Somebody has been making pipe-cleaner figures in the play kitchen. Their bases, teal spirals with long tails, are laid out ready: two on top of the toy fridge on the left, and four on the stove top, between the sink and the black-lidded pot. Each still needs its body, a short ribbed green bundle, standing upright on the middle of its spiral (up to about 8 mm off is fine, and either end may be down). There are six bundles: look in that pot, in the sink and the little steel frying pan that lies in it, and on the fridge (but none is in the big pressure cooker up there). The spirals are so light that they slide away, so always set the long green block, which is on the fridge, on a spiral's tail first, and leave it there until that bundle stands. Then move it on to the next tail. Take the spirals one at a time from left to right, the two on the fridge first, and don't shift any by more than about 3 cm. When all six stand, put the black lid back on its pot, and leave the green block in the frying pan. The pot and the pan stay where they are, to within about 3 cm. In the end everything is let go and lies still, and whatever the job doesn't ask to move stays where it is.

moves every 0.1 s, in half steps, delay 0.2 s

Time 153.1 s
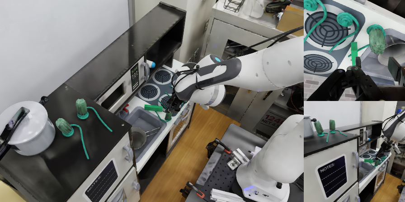C554 R516718401456590506482498402048e605592332

R459524535496498487500
R468538530493500489500
R476542525493500491500
R483540522495500491500
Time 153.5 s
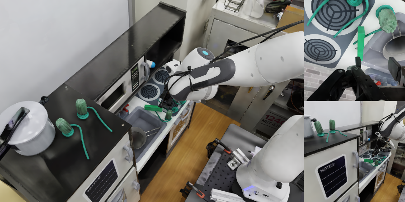C554 R509719406460591507484500401048e601592335

R485534518497500492500
R488528516499502494500
R490524517499502494500
R492522515
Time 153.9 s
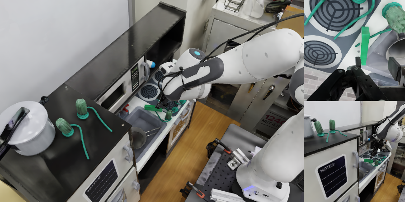C554 R506724407462592505486500401048e596594340

R492520515
R492520515501502494500
R494516513
R497512510
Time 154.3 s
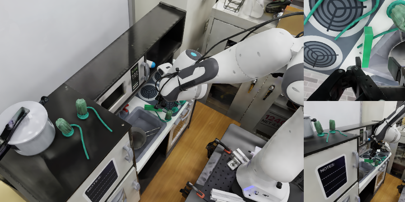C554 R505726409463593505486500401048e593595342

R499508508
R501504506
R501502506
R503502505
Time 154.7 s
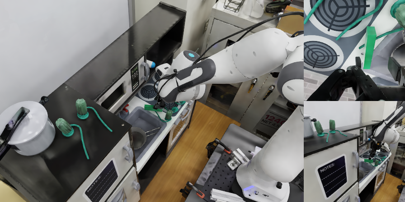C554 R504727409464593506487501401048e592595344

R504502503
R504502503
hold
hold
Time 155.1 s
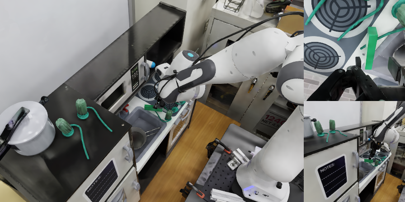C554 R504727410465594506485501401048e591595344

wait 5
R498508498
R499518496
R499528496
R498532500
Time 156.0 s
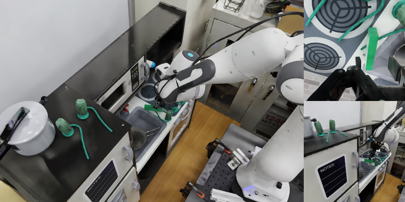C554 R504728410466594506485501401048e591596345

R497532504
R497522506
R497520508
R497518508
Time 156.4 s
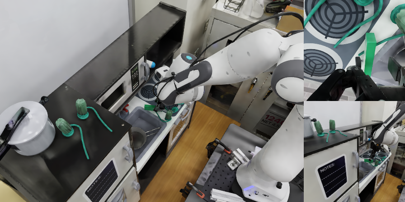C554 R505733409467594504484499401048e589597346

R497518508
R497520506
R497520506
R499514508
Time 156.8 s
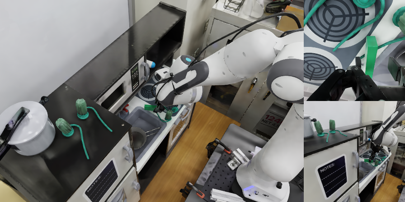C554 R504735409466594504484499401048e587598348

R499508508
R499502508
R499500508
R499500506
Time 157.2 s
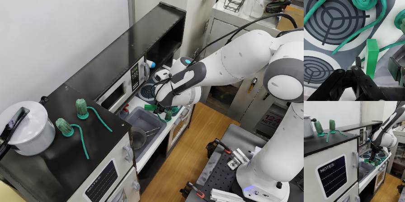C554 R504737409467594504484499401048e586598349

R499500506
R499502504
hold
hold
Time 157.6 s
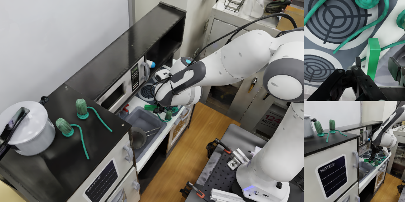C554 R504737410465594505485500401048e586598349

hold
hold
hold
hold
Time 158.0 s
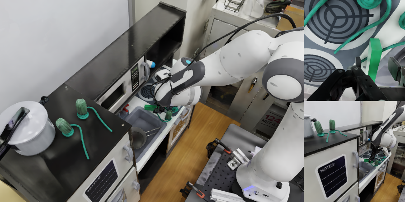C554 R504737410465594506485500401048e586598349

R500498498498500502460
R500498498498500502460
R500498500500500500460
R502498500500500500464
R502498500500500500473
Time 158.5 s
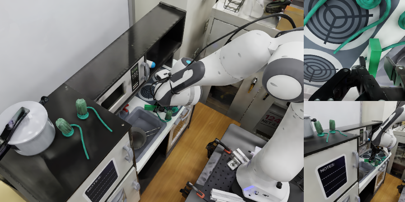C554 R504737410465593505485500401027e586598349

R502498500500500500483
R502498500500500500485
R502498500500500500485
R500498500500500500485
